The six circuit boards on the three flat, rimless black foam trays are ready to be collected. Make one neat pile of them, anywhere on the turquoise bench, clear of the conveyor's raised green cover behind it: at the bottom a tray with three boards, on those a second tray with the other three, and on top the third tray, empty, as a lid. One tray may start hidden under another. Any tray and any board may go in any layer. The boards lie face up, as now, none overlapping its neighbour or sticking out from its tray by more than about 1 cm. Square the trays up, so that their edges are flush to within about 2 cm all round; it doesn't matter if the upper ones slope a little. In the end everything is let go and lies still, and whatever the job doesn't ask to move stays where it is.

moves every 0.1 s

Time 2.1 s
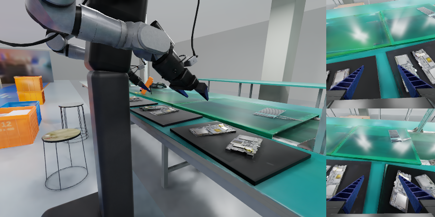C514 R536528416563558551563499422104e443464343 L476531512574560532537503407103e369465464

R501503497500502504482 L501502499496500501460
R503506493500504508482 L502505498491500502460
R506507490500505512490 L503506499488500503460
R507509488500505514500 L504507499485500504460
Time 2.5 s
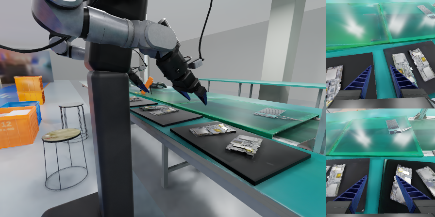C514 R536532413557568547557509418087e447467342 L477534510571567522538490408050e370468472

R509509487499506514500 L505507499485500504460
R509510486498506515500 L505508499485500505460
R509511486497506514500 L504511499485501506474
R509512484495506514500 L504510500486501506492
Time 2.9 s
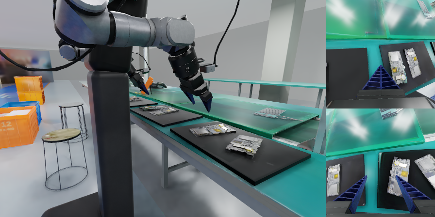C514 R539537407543581539546518413086e460472340 L478538508566575504539471413000e373472487

R508513485494506514500 L504511499486501508500
R510512485492506513500 L504512499487501510500
R509513485490506512500 L505512499488501511500
R509511486490505510500 L505512499490501511500
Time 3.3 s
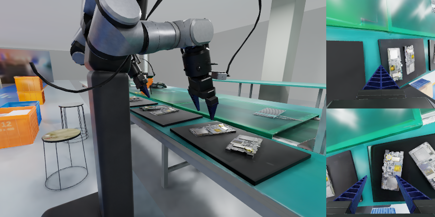C514 R541542400529592525534514407086e474478342 L480543507554583487543460419000e381476500

R506507492494503506500 L504507500494500507500
R504505494495503505500 L503506499495500506500
R503507492494503506500 L501508498495500507500
R504506494494503504500 L503507499496500507500
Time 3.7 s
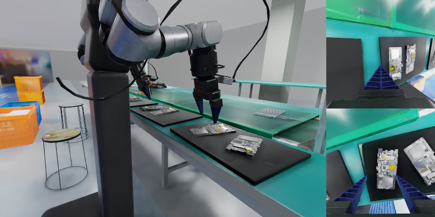C514 R543545397523596515529508405086e483481345 L481546506545587481547458422000e388479506

R502505495495503504500 L502505498497500506500
R502503497497501503500e515497497 L502503499498500504500
R502503497497501502500e515495495 L501503499498500503500
R502504496496502502500 L501504499498500504500
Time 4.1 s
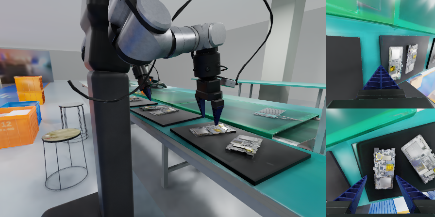C514 R544547395519598509525504403086e489480345 L481547506540589478550459424000e393480508

R501504497496502503500 L501505499497500505500
R502503496496502502500 L501504499497500505500
R502502497e511495496 L501503500499499503500
Re509494494
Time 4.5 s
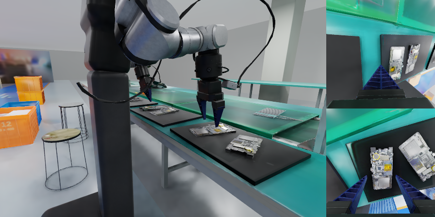C514 R544548393517598504523500403086e492480346 L482549506535590476552459425000e396481510

hold
hold
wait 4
R501502500 L500501500
R502504499 L500503500
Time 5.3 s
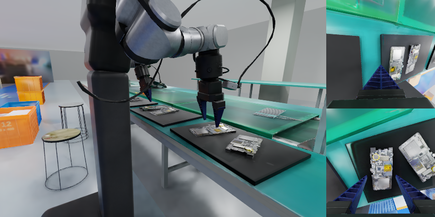C514 R545548393517598504523501403086e493479345 L482549505535590476553460425000e397481510

R502505499 L501504500
R503505499e507495496 L502504500
R503505499e509494495 L502504500
R501505499 L501504500
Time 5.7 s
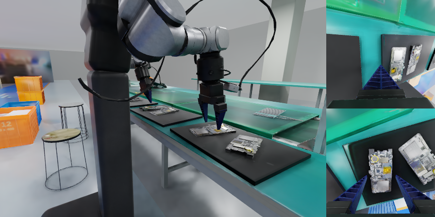C514 R546550393517598504523500403086e495478344 L482551505535591476553460425000e397482510

R499505500 L501505499
R500505500 L501506499
R500504500 L501504499
R500504500 L501504500
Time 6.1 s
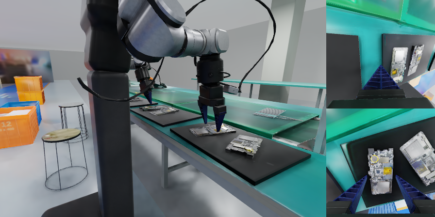C514 R546552393517598504523500403086e495478344 L482553505535591476553460425000e397482509

R500504500 L502505499
R500505500e504498498 L501506499
R500505500e504497498 L501505499
R500505499 L501505500
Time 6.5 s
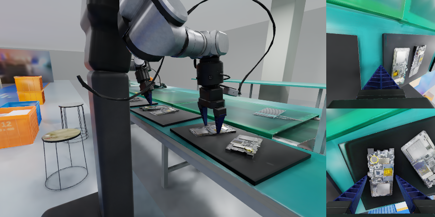C514 R546554393517598505523501403086e495478343 L482555505535591476553460425000e398483509

R500504500 L501503499
R500504500 L501502499
R500504500
R500504500
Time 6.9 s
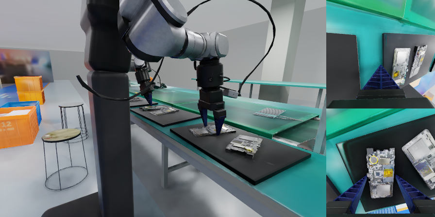C514 R546555393517598504523500403086e495478344 L483556504535591475553460425000e398483508

R500502500
R500500500 L500500500
hold
R500499500
R499498500
R499498499
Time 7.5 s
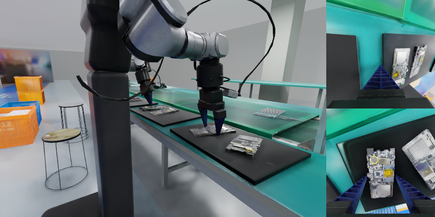C514 R546555393517598505523501403086e495478344 L483556504535590476552460425000e398483508

R500498499
hold
R500498499500500500460 L502502497
R499497499500500500460 L504503495
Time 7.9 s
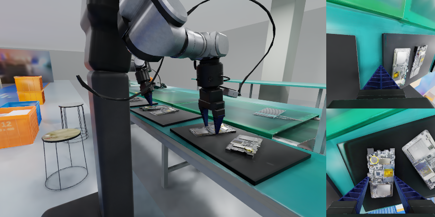C514 R546555393517598505523501403072e495478343 L483556504535591476552460425000e399483508

R499498499500500500460 L507502491499501500500
R499499499500500500460 L510500491499502500500
R500495499500500500460 L512500487499503500500
R500491499500500500460 L512500487
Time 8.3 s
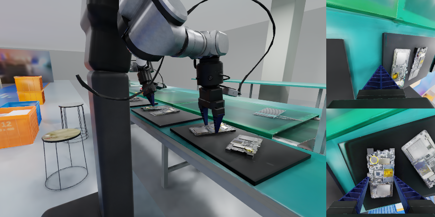C514 R546553393517598505523501403071e495477343 L487556500534590475550459424000e402485508

R501493499 L507500491
R500492500 L505500493499502501500
R500489500 L506500493
R501489500 L507500492
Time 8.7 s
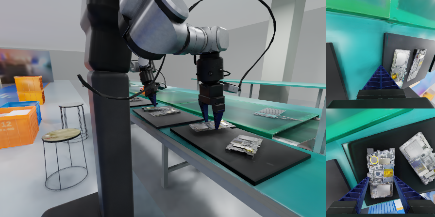C514 R545550393516599505523501403071e496477342 L490556497534590473549459423000e405486507

R501491500 L505500493500501500500
R501494500e507494495 L503500495
R501494500e508493494 L503500495
R500494501 L503500495
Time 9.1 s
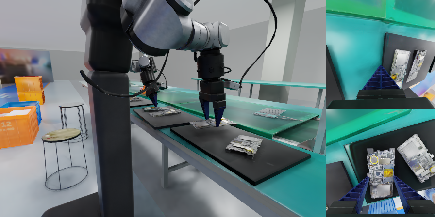C514 R546548393517598505523501403071e498475341 L491557496533590474548460422000e406487507

R500493501 L504500495499501500500
R500493500 L503500495
R501495500 L502500496
R501498500e506495497 L501500497
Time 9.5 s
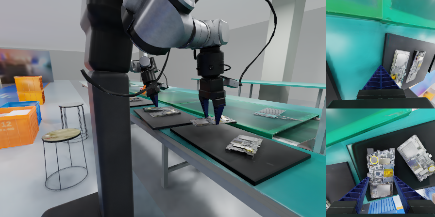C514 R545546393517598505523501403071e499474340 L492556495533590473547459422000e407487507

R501499500e505495497
hold
hold
hold
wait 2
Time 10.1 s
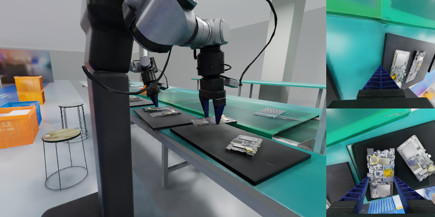C514 R546546393517598505523501403071e500473340 L492557495533590473548459422000e407487507

R492497508 L494491507
R485494516500498500490 L489482515501500500500
R481495520500497500490 L484480525502499500500
R482496519500498500490 L482482527
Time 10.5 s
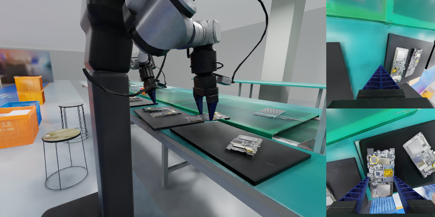C514 R540544399517598505525500403071e500475342 L487550500533590472548459422000e403484510

R482497519500497501490e510500504 L481485528502498500500
R483498519500497500490e513498504 L480491529503498501500
R483499518500496500490 L478496530502498501500
R482499518500497501490 L479498530502498501500
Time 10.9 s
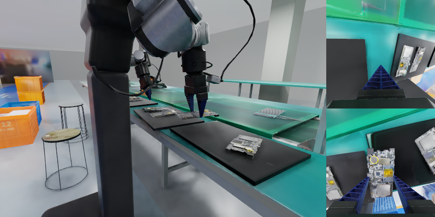C514 R533543406516599505529500404071e503476345 L479547511533591475550461423000e397479513

R483499519500497500490 L478500531502498501500
R482500519500497500490e509503510 L478500531502498500500
R481500518e512502510 L478500531502497501500
R483501517500497500490 L478500531502498501500
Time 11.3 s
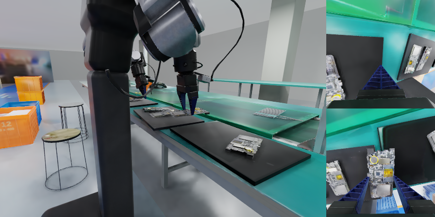C514 R526543414516599506531500405071e505479350 L471546523533592477552463423000e391475515

R482502519500496500490 L478500532502498501500
R482502518500496500490 L477501531502497501500
R483504518e510504514 L478500531
R483507517500498501490e511503515 L477500531
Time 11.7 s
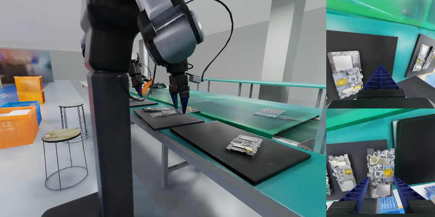C514 R518544422516599507535501406071e506482356 L462547534532592479553464424000e387471517

R484509516499497500490 L478500531502498501500
R487510513 L477500531502497501500
R489511509499498501490 L477500531502498501500
R492512507e507500507 L477500531502498501500
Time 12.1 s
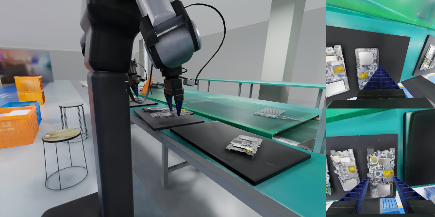C514 R513548427515599507538500407071e507484361 L453547546532593481555466424000e386467519

R495510505e510497504 L478500531502498501500
R498507501 L477500532502497501500
R499507500 L478499531502498501500
R499507500 L479499531502498500500
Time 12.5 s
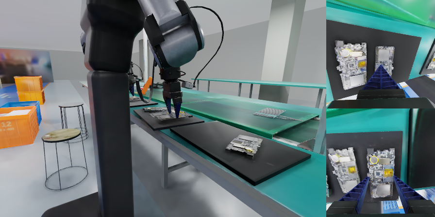C514 R512551428515599506538500408071e509483362 L444547557531594484557468425000e386464522

R499507500 L479499531
R499507499e508496499 L478499531501498501500
R499506498e509495499 L479498531502497501500
R501504499 L478499531502497501500
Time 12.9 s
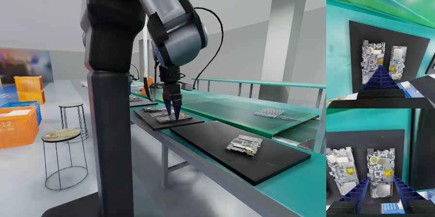C514 R512553428515599507538500408071e511483362 L435547569531594486559469426000e388462526

R500504500 L478499530
R500503499 L480500529502498501500
L482501526
Re508496500 L484501522
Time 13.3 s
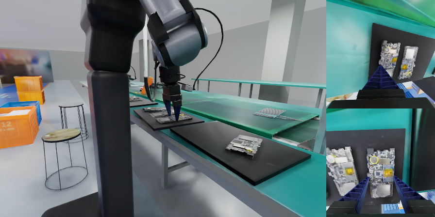C514 R512554428515599507538500407071e511482362 L427548580530595488561471426000e393460531

Re510495500 L487500519
L492500512501498500500
L493501510
L493502510
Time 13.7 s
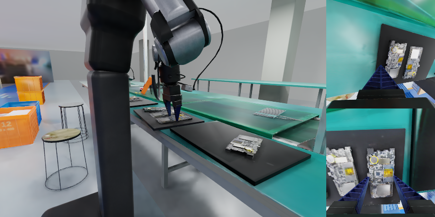C514 R512554428515599506538500408071e513481362 L423549584531594489562471427000e398459534

L494501510
L495500508
Re510494501 L495500507
Re511494501 L495500507
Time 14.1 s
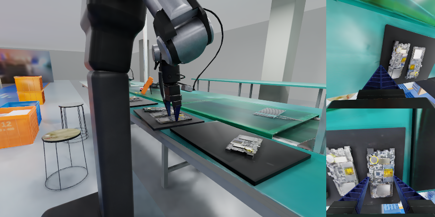C514 R512554428515599506538500407071e514481362 L422549587531594489562471427000e404457537

L495500507
L496500507
L497500506
L498500504
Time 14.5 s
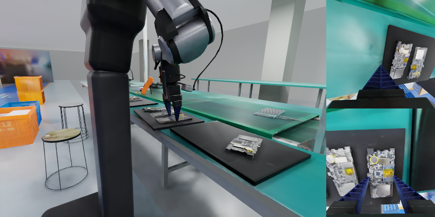C514 R512554428515599506538500408071e515480362 L421550588531595489562471427000e410455541

L498499503
L499499502e495501498
L499499502e493502498
L498499502
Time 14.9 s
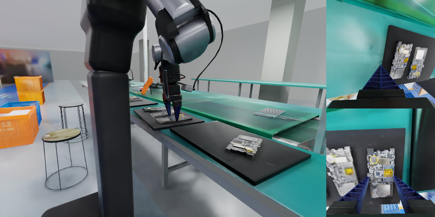C514 R512554428515599506538500408071e516480363 L420550589531595489562472427000e411454541

L498499502e495501498
L499499502e494502498
Le494503497
hold
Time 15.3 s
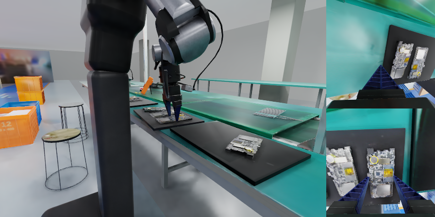C514 R512554428515599506538500408071e516480363 L420549589530595490562472427000e410454541

hold
hold
R500500500500499500533 L503505498
R500499500500499500533 L504509496
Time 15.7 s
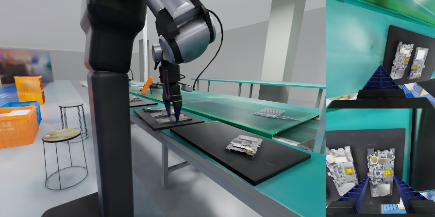C514 R512554428515599506538500408086e516480363 L421550589531595490562472427000e411455541

R500496500500500500527 L504512496
R500492500500500500508 L501513498
R501484501 L501512498
R501479501e514492502 L500511498
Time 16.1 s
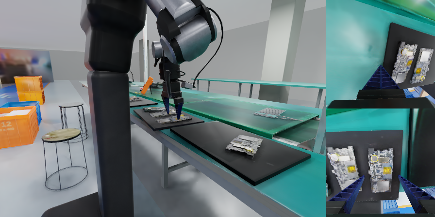C514 R512550428515599506538500408102e517479363 L422555588531595491562473427000e412456540

R494482514503493499500e515494512 L501508497
R488488526504485498500 L501505496
R489494519502490499500 L500503498
R493497514502491499500 L500502498
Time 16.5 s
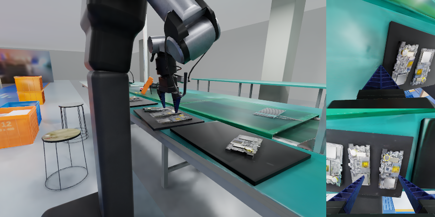C514 R508546435515598512551503414102e521478369 L422556587531595491562472427000e413457540

R491498517503486499500e510496512 L501502497
R490498519504484499500e513494512 L503501494
R492499516504483498500 L504501491498501499500
R490500518504483498500 L506501488497501499500
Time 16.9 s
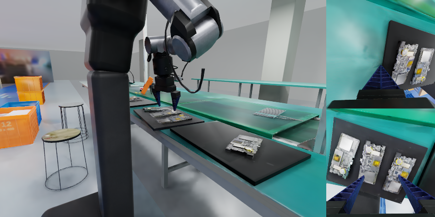C514 R504545442513597521569506428102e525477373 L423557584531594488561470427000e412458539

R489500521504483498500 L507501487498501498500
R488500523504483499500 L508500486498501498500e465515482
R488500523503483499500 L507500484498501498500e463515481
R487500524504484499500 L507500481497504498500e477510487
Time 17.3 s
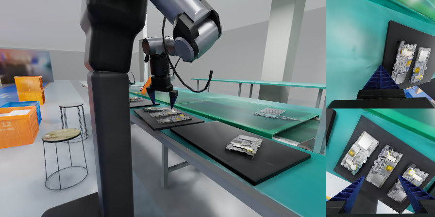C514 R499545452508595529585509449102e526477379 L426557579534593484559465427000e404462535

R487500524504484498500 L508500484497503498500
R488501522504483498500 L509500486497502497500
R488500523504483499500 L508501484497502497500
R488500522503484499500 L507500485497502498500
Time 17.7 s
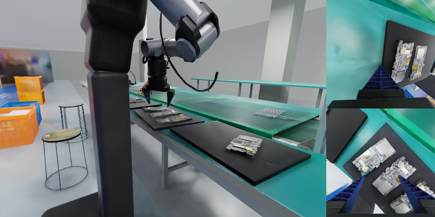C514 R493545462502593536595509472102e527476385 L430557573537591479556460427000e401464533

R488500524504483498500 L507500486497502498500
R488501523504483498500 L506500489498502498500
R488501523504484498500 L505500489498501498500
R488500523504484499500 L504500492
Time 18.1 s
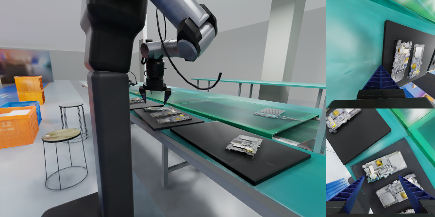C514 R488545472494591541600508497102e528475393 L432556569539589476553457427000e400465531

R488500523503483499500 L503500494
R490500522504483498500e498499515 L500500498
R490500520504484498500e498499512 L498500502
R491501516503485499500 L498500503e508497506
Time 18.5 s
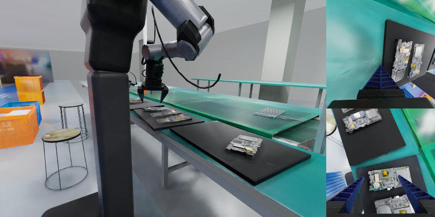C514 R483545480485589544597506523102e528473399 L432557569539589475553456427000e400465531

R494501514504484498500 L498499503
R494504514503487499500 L498500502
R492505515502491499500 Le505499503
R493504515502494499500
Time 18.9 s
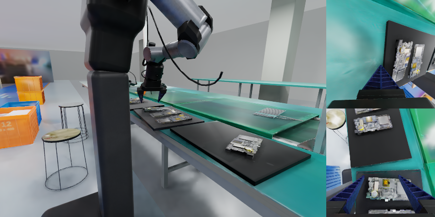C514 R480546486478587544592503539102e528471404 L432556569539589476553456427000e401465532

R494504511501495500500
R496504509501496499500
R498502506501497499500
R497502505501496500500
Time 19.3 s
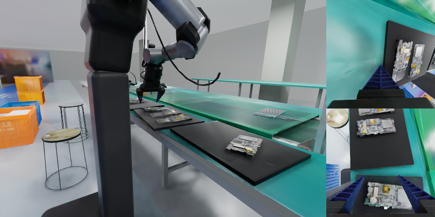C514 R478547490476586544590502544102e527471407 L432556569539589475553456427000e401465532

R498504505500496500500
R498504504500497499500
R498503504501497499500
R498503504501496500500
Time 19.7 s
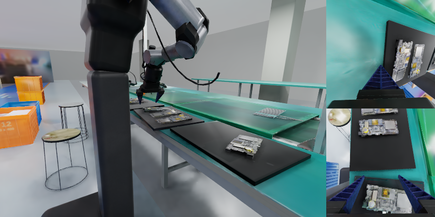C514 R477548491474586544587501549102e527471409 L432556569539589475553456427000e401465532

R499503504501497500500
R500502502
hold
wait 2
R500507500
